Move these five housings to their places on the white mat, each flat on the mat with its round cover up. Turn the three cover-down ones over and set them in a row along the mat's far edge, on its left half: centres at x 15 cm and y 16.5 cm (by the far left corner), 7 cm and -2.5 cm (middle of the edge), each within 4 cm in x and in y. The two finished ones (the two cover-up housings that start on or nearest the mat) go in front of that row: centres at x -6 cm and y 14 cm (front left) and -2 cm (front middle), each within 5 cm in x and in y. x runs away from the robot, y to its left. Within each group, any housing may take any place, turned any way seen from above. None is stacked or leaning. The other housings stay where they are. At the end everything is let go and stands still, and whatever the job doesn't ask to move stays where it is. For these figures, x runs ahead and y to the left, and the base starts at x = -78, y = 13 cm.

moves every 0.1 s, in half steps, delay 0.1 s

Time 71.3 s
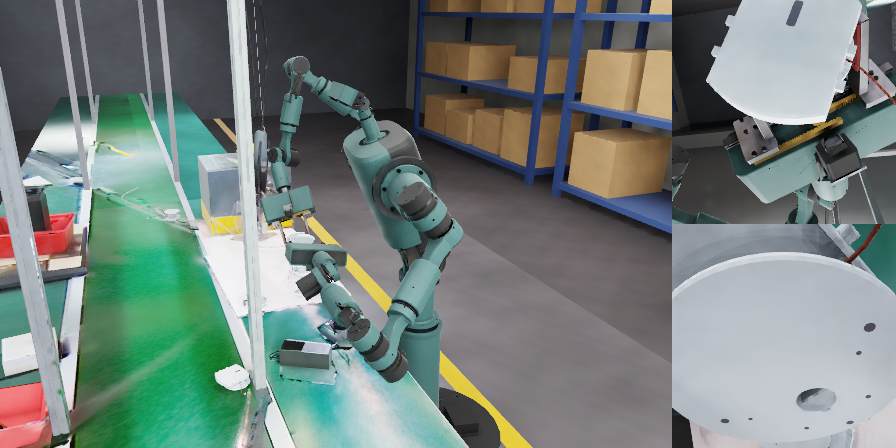C520 R472664663524580445403519485065e474542731 L481657641473514595404486475086e520652502 E506563

R396532538535432575490e561494420
R429512521523456547490e541498451
R474502506508484516490e515500481
R496500501
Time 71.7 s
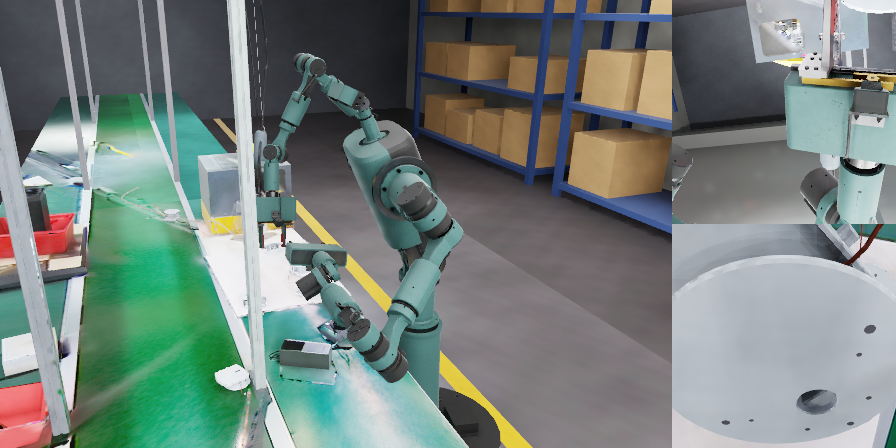C520 R454671669501595470418484446065e485540716 L481657641473514595404486475086e520652502 E506563

hold
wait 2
R487516509507490506490e495510488
R455554530522468520490e485534459
R422588548539440534490e478562431
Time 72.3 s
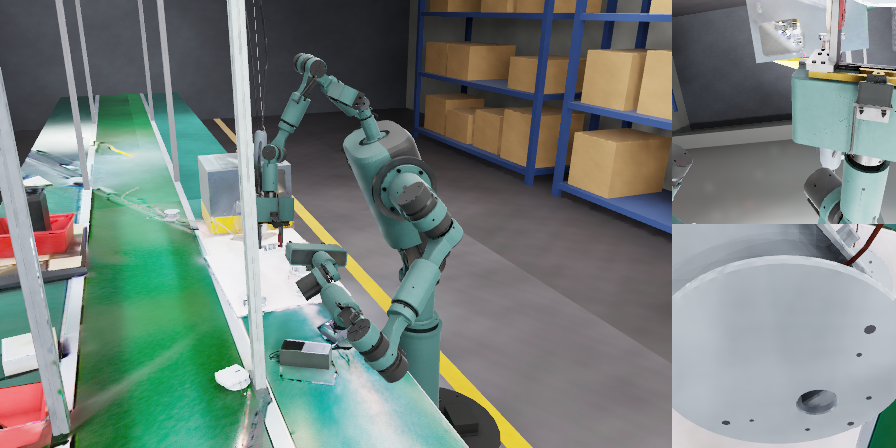C520 R450673672498597474423482439065e484543713 L481657641473514595404486475086e520652502 E506563

R406598547549418541490e480582417
R407588524548412539490e487586419
R426568500537422532490e496576433
R457540489524448518490e500550459
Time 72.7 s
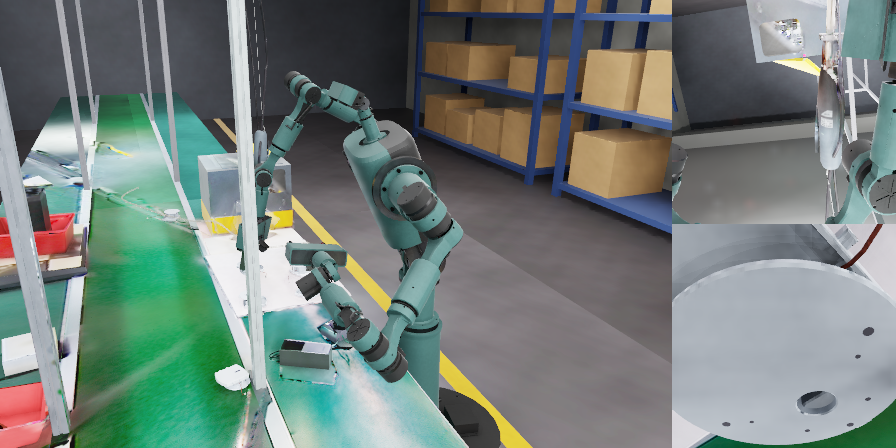C520 R431692679476597500476494403065e481557699 L481657641473514595404486475086e519652502 E506563

R487516493509480506490e500520485
R498504500
hold
hold
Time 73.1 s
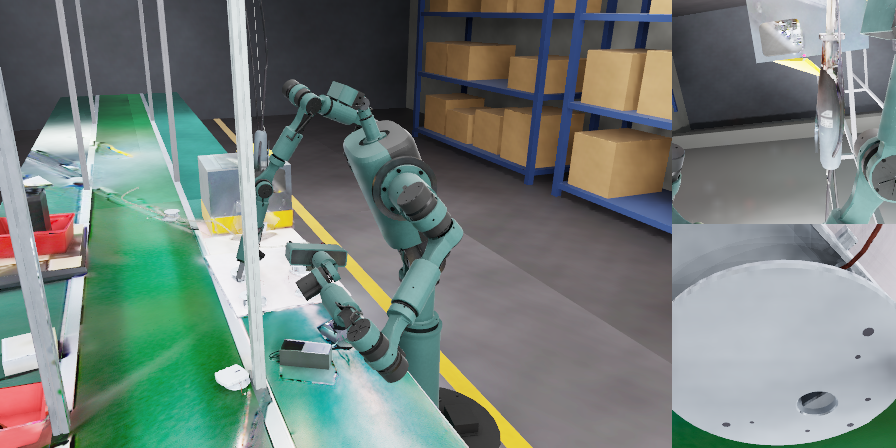C520 R427696678470595502492500400065e481563694 L481657641473514595404486475086e520652502 E506563

hold
R500512500
R502524499
R504528499
R502528499
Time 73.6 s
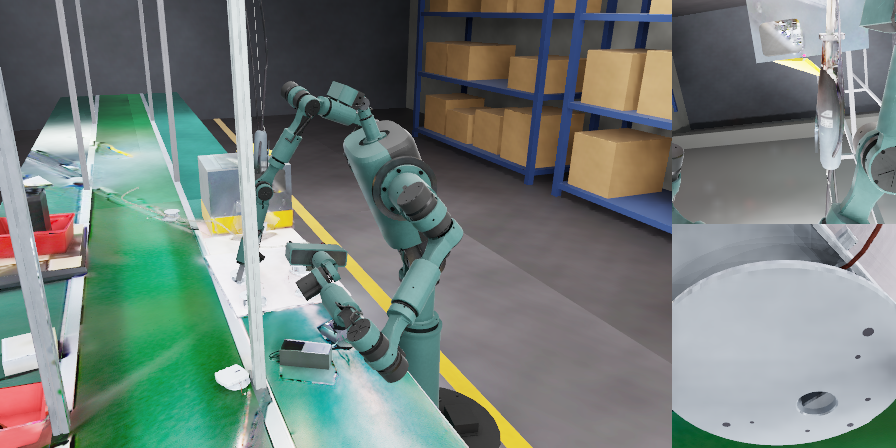C520 R427699678470595502492500400065e480565694 L481657641473514595404486475086e520652502 E506563

R502528499
R502522500e480514505
R500514500e482508508
R500510500
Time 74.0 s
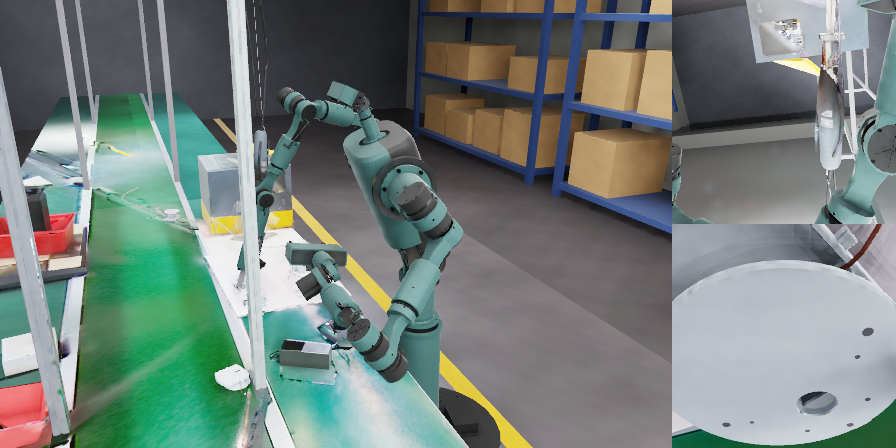C520 R427704678470595503492500400065e477569693 L481657641473514595404486475086e520652502 E506563

R500508500
R500508500
R500506500500500500521
R500502500500500500522
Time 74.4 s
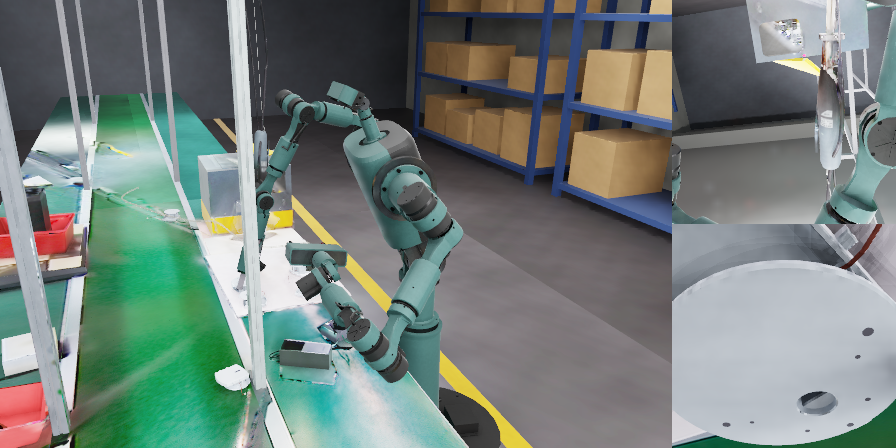C520 R428705678470595502492500400068e476570693 L481657641473514595404486475086e520652502 E506563

R500500500500502500515
hold
hold
hold
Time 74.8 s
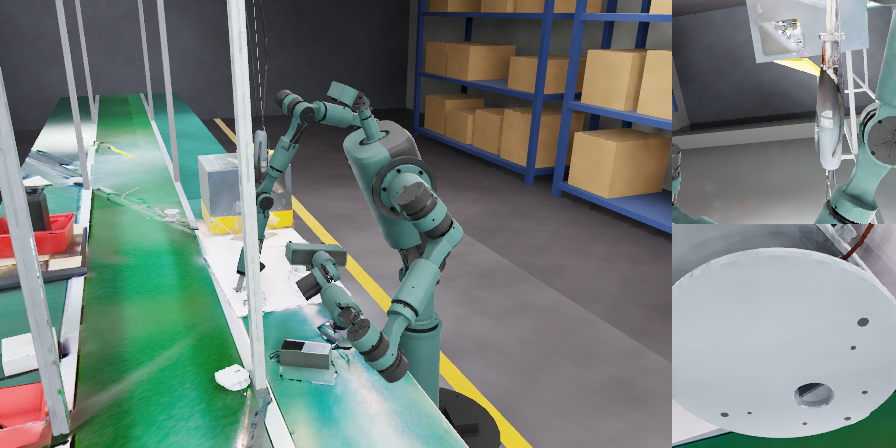C520 R427705678470595502492500400086e476570693 L481657641473514595404486475086e520652502 E506563

R500488500
R500476500
R498472500
R500472500
R500472500
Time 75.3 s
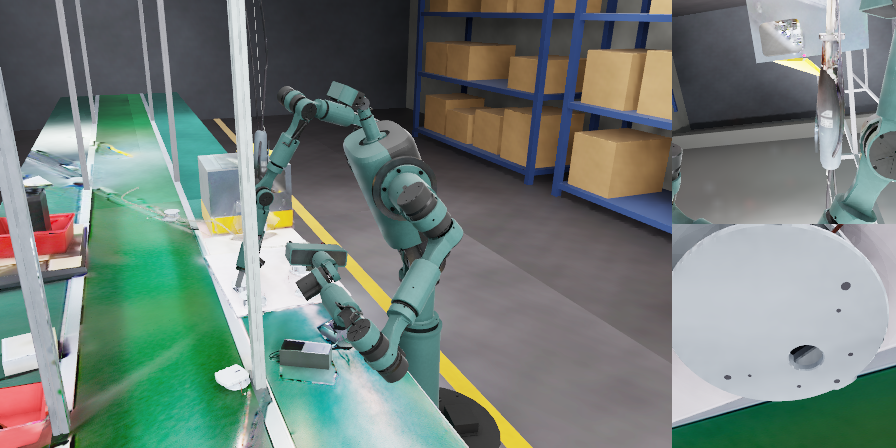C520 R427701677470595502491500400086e477567694 L481657641473514595404486475086e520652502 E506563

R500472500e503478513
R500472500e500478515
R498474501
R500488500
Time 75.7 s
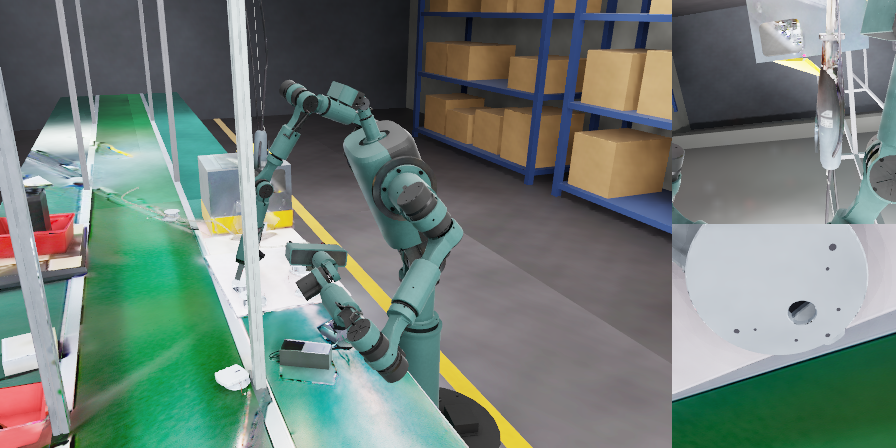C520 R427695678470595502492500400086e479562696 L481657641473514595404486475086e520652502 E506563

hold
hold
hold
L501504496497502497500e493488496
L501522488491502494500e488476489
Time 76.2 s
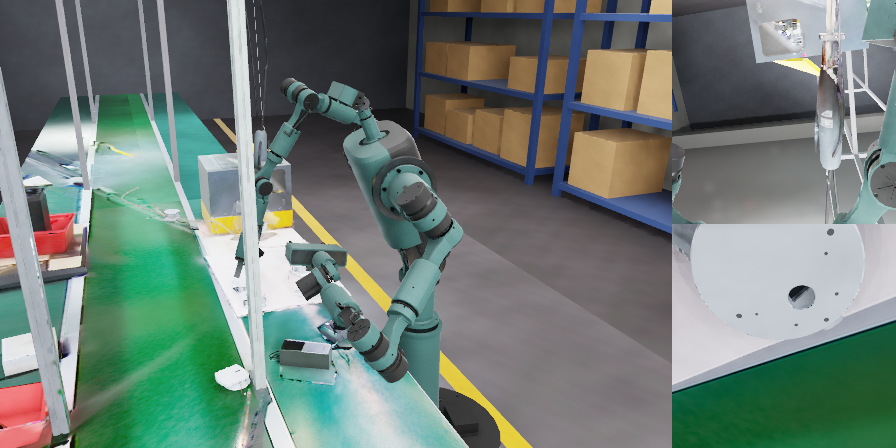C520 R427694678469595502491500400086e479561697 L482657642474515595404486476086e519651502 E506563

L500544475484500488500e490466481
L498562458478500482500e490452473
L492574440470498478500e492438467
L487584419467490469500e495428462
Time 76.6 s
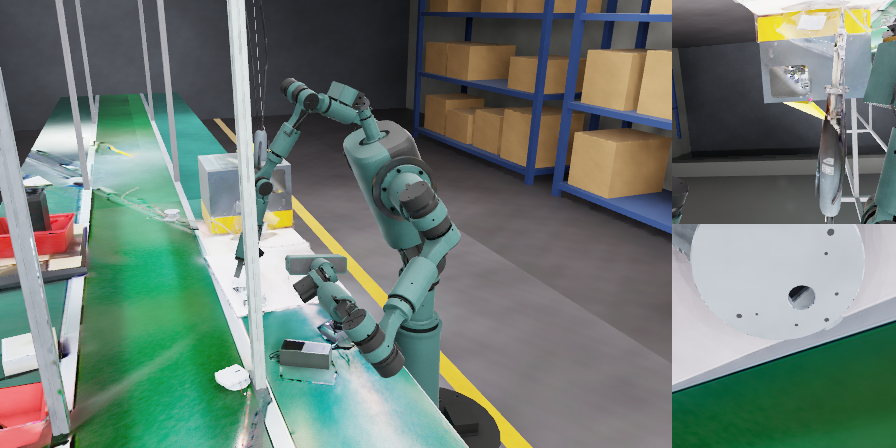C520 R427694678469595502491500400086e479561697 L482668635477530593403495478086e517643497 E506563

L483584397465484467500e504418460
L477578377464476464500e515416458
L475566362465468460500e527414459
L477552354469460459500e536418462
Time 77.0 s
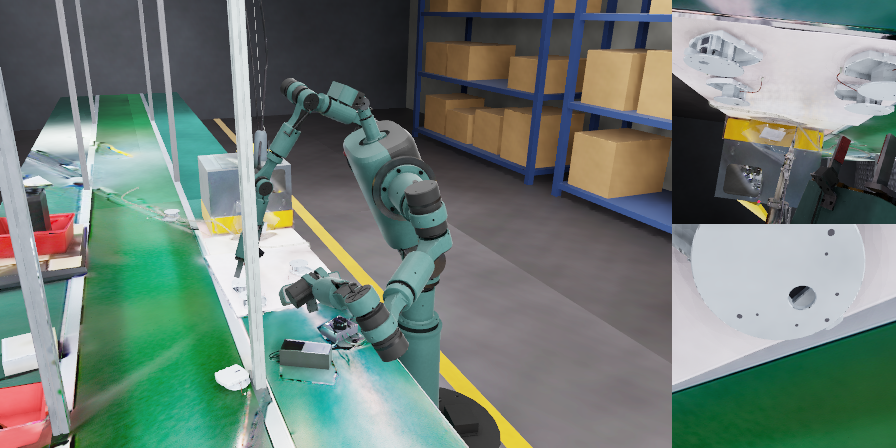C520 R427694678469595502491500400086e479561697 L479686611478560577408515463086e519626489 E506563

L481536353475452459500e548426465
L488520359481450460500e557436469
L499508374487446460500e565450473
L505494396495444462500e565466477
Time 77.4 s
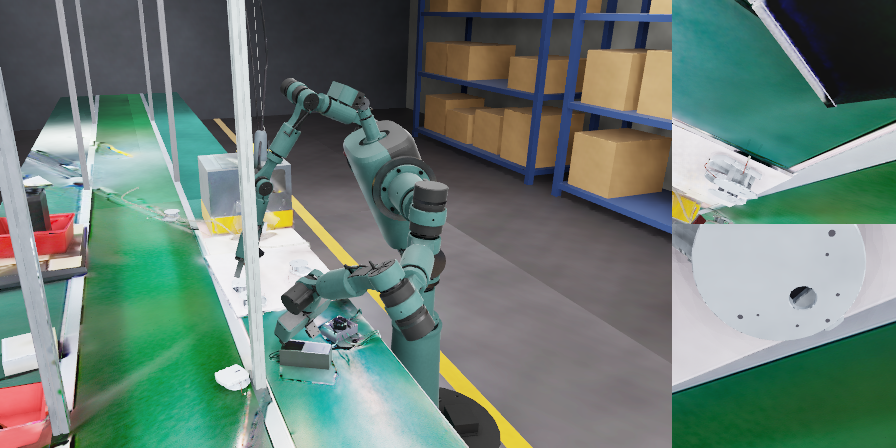C520 R427694678469595502491500400086e479561697 L477694580477579556437532430086e530612482 E506563

L511486416502446466500e566478482
L515480442508450467500e563492487
L515476463512456470500e554504491
L517476482513464474500e545510493
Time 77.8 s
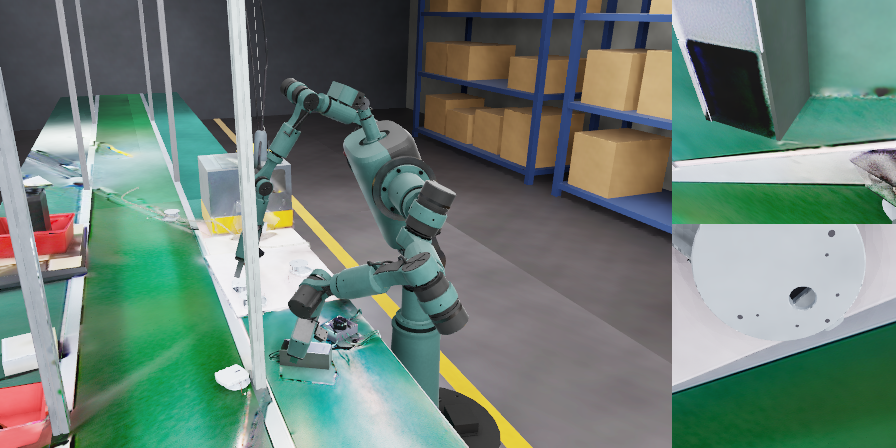C520 R427694678469595502491500400086e479561697 L481692564480584550480547414086e543608478 E506563

L514476495514470479500e536514497
L514480501515478483500e528514497
L509486504512484486500e519512499
L503490503506490493500e506504500
